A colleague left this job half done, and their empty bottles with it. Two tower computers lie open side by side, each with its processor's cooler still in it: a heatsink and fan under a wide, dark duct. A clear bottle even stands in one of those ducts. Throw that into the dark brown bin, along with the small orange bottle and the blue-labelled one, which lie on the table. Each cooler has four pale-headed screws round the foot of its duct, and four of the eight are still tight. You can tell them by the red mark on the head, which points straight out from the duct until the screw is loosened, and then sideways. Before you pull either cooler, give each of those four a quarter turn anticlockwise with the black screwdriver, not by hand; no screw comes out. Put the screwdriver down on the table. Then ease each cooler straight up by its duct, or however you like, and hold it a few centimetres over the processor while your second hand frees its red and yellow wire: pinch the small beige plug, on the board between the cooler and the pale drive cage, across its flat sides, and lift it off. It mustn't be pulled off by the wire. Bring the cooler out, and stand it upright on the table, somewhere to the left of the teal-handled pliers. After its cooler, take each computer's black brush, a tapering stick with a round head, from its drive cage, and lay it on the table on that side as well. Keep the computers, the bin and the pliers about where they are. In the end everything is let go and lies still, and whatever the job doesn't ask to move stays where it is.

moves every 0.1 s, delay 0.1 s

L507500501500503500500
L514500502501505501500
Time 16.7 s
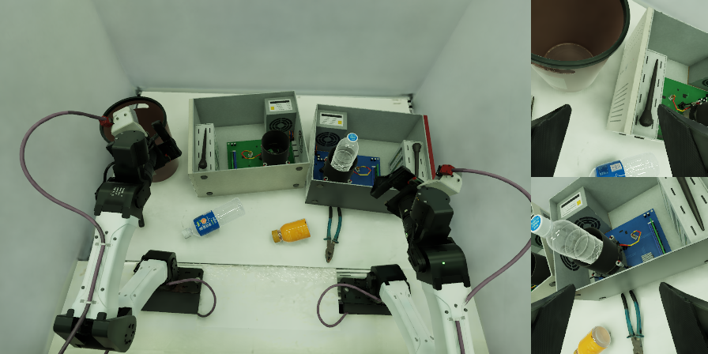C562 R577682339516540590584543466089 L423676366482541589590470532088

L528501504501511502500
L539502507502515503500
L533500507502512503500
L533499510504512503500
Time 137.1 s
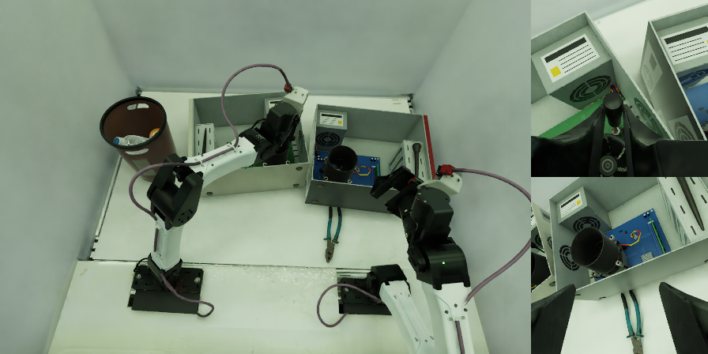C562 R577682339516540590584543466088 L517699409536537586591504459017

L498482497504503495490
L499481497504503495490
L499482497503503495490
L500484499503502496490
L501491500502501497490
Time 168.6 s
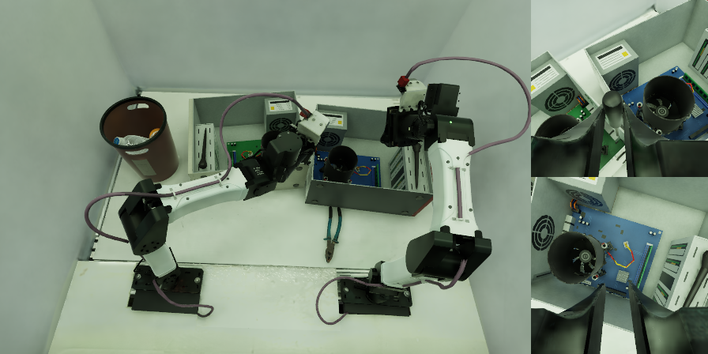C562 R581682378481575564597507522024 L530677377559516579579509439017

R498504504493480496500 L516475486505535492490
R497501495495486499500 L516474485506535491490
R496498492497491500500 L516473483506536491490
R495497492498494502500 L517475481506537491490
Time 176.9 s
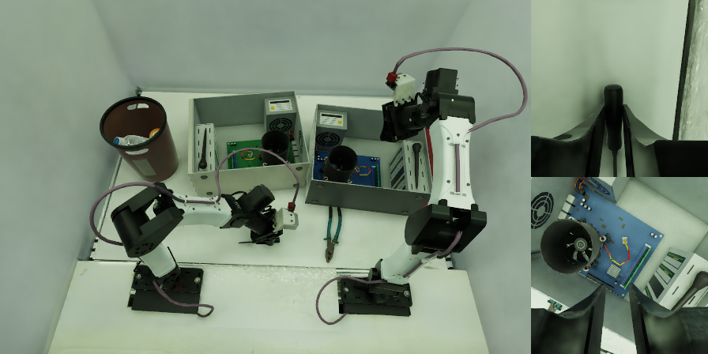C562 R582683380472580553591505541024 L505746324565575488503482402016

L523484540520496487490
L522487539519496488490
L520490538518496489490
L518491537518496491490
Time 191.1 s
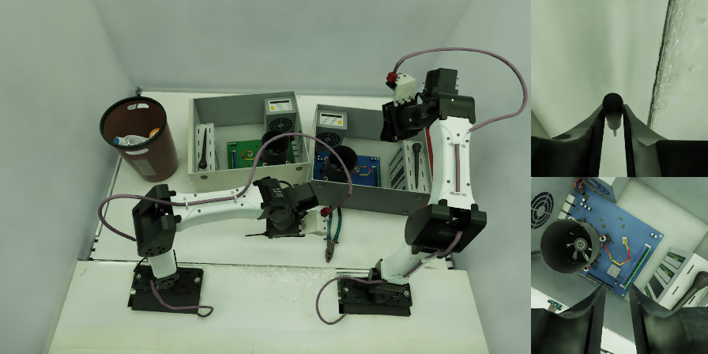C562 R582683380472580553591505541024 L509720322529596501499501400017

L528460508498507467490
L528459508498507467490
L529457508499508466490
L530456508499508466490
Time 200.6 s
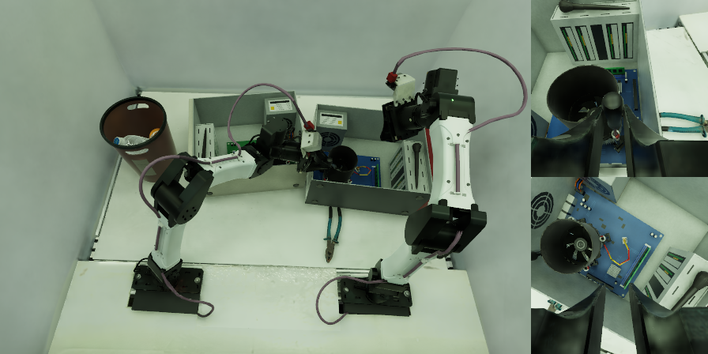C562 R582683380472580553591505541024 L545699368599509489488506401017

L499506500497499502490
L499506500497499502490
L499506500498500502490
L499506500498500502490
L499506500498500502490
L499505500498499502490
L499505500
L499505500
L499505500
L499505500
L499504500
L499504500
L500504500
L500503500
L500502500
hold
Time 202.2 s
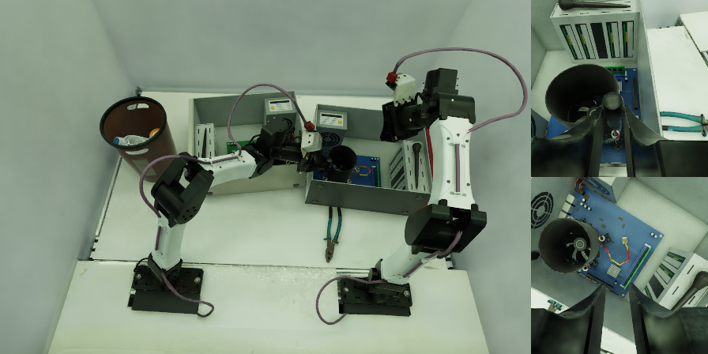C562 R582683380472580553591505541024 L545700368599510489489505401017

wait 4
L500502499
hold
hold
hold
L500504499499496502490
L500506499498492503490
L500506499497485502490
L499506500497478502490
L498506502497473501490
L498506504496470500490
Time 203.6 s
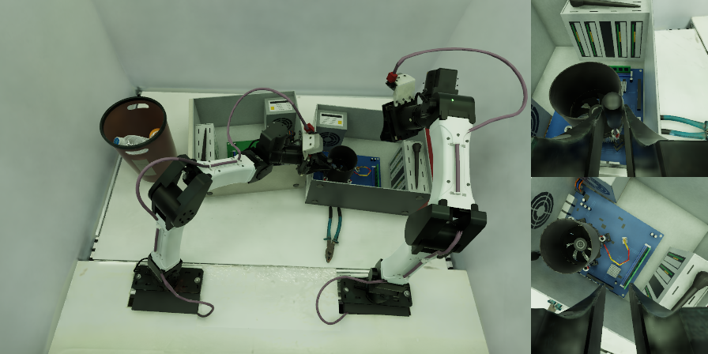C562 R582683380472580553591505541024 L545700368599510501500505400017

L498506504495469500490
L497506505495469499490
L497506505495469499490
L497506504496469499490
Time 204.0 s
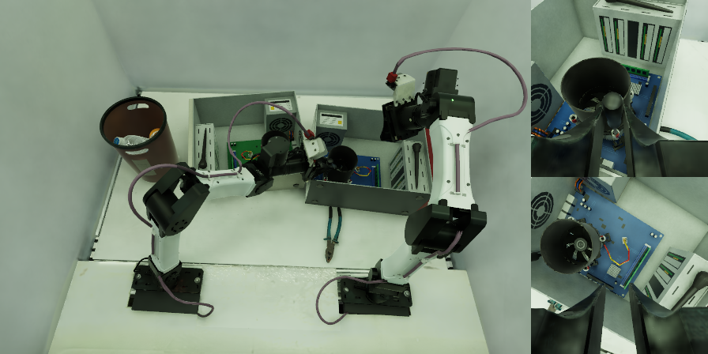C562 R582683380472580553591505541024 L545700369596509527527503404017

L497506504496469499490
L496506504497469499490
L495506504497469499490
L494506503497469499490
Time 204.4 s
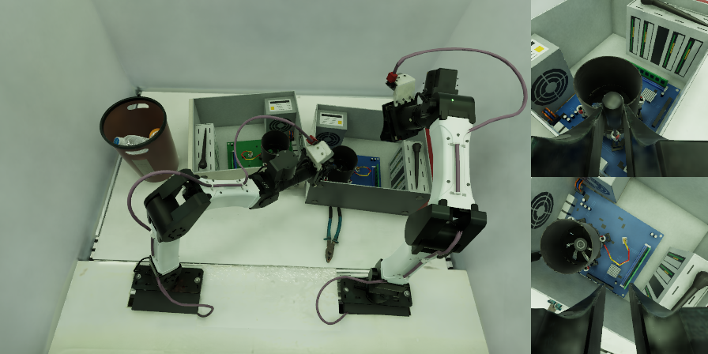C562 R582683380472580553591505541024 L546700369585509552552500415017

L493507503497470498490
L494506504498470498490
L495506504498470498490
L495506504498469499490
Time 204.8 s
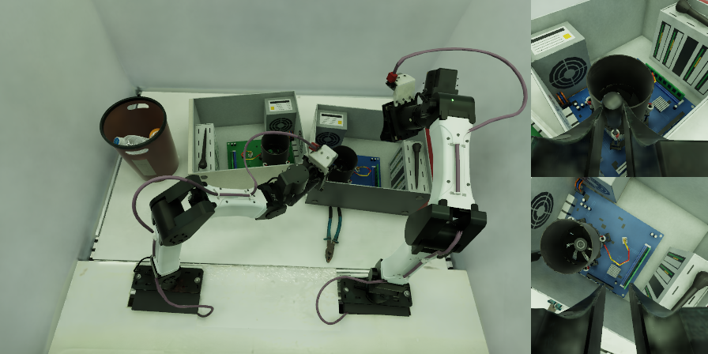C562 R582683380472580553591505541024 L545700369568508573573498432017

L495506505497469499490
L494506505497470499490
L494506505497470499490
L494506503498470498490
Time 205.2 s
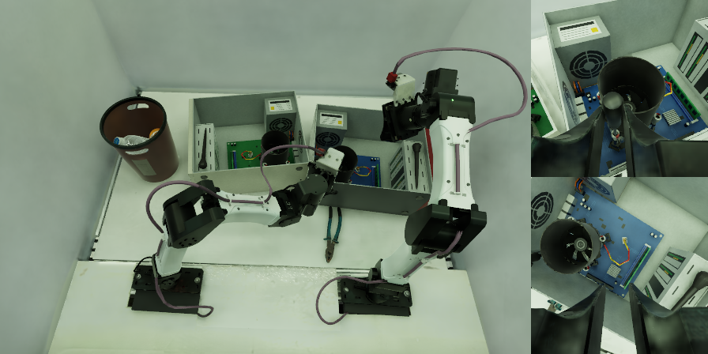C562 R582683380472580553591505541024 L545700370546509589589496455017

L494506502498470498490
L494507501498471498490
L494506501498475498490
L494506500498479498490
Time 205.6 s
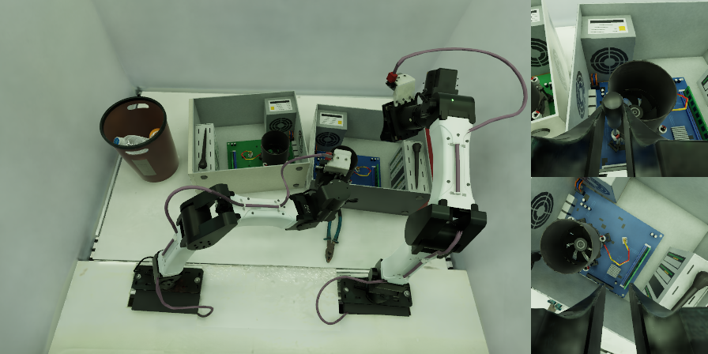C562 R582683380472580553591505541024 L545700370520510598598495481017

L495507500499487499490
L496506499500492499490
L497506499500496500490
L499506499
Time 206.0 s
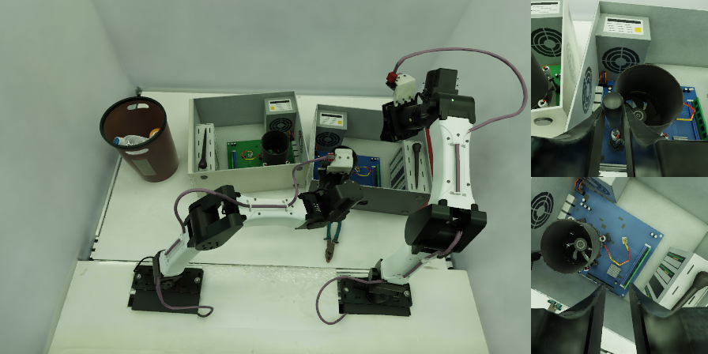C562 R582683380472580553591505541024 L544700370507511599599492493017

L500498499501498500490
L500489499501498499490
L500481499
L499474499
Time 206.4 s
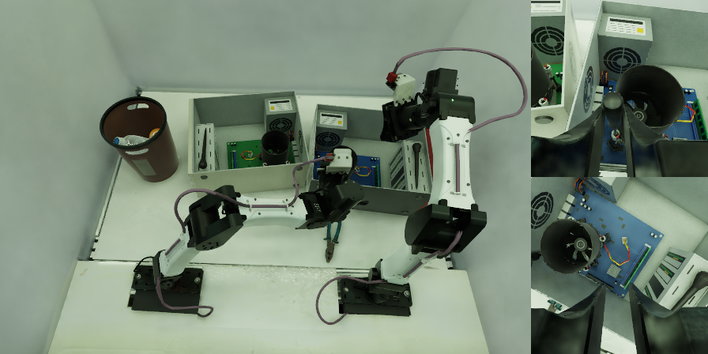C562 R582683380472580553591505541024 L543700370506511599599491495017

L497457497
L494439495502499498490
L492421493503499497490
L492427494504499495490
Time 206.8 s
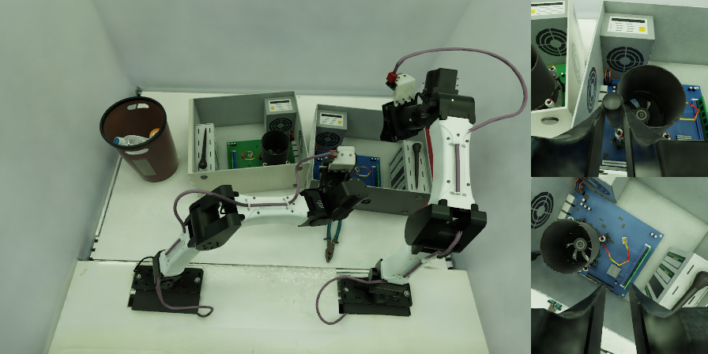C562 R582683380472580553591505541024 L543698370505514599600498495017

L490411494505499490490
L491417496506498487490
L493422496506498485490
L494432496506498484490
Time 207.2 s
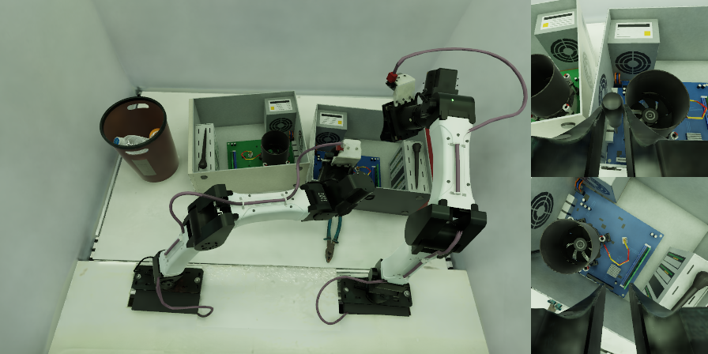C562 R582683380472580553591505541024 L542691370504516599600505495017

L495440496506499484490
L497442497506499483490
L498441497507499482490
L498443497507499482490
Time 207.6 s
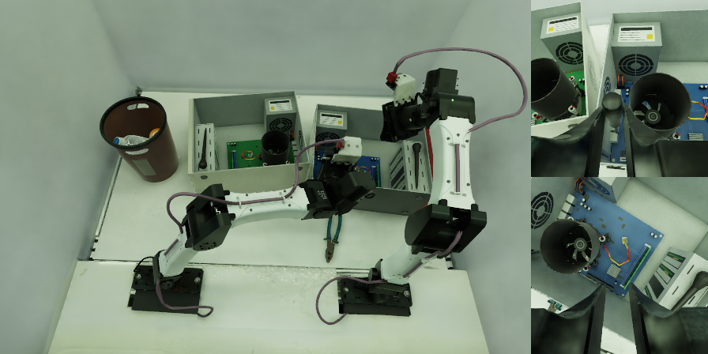C562 R582683380472580553591505541024 L541688369503516599600506496017

L499451498506499484490
L501466499504499487490
L504486500502500492490
L505503501
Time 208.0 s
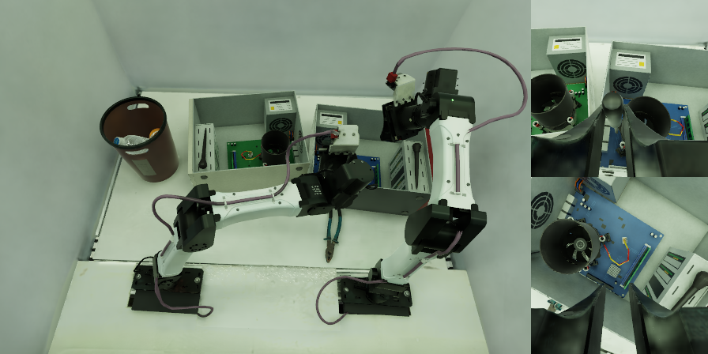C562 R582683380472580553591505541024 L539673369504510599600492497017

L505512500
L504513500
L503513500499501503490
L503514500499501503490
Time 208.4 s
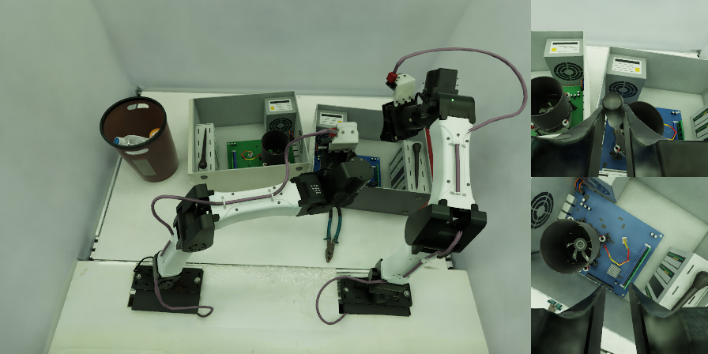C562 R582683380472580553591505541024 L540671369504509600599489497017

L503513500499501503490
L503511500499501503490
L503508500
L503507500
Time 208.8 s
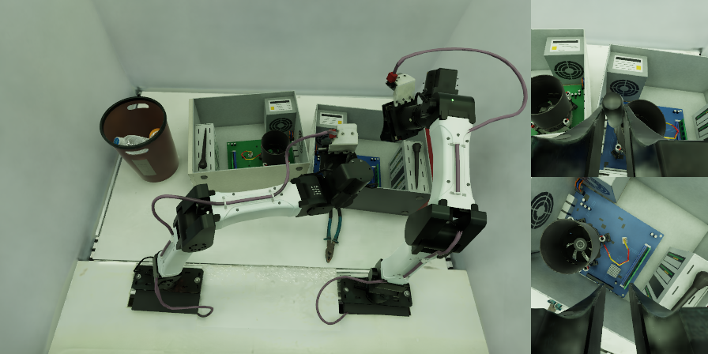C562 R582683380472580553591505541024 L540673369504509600599490497017

L503507500
L503507500
L502505500
L501503500
hold
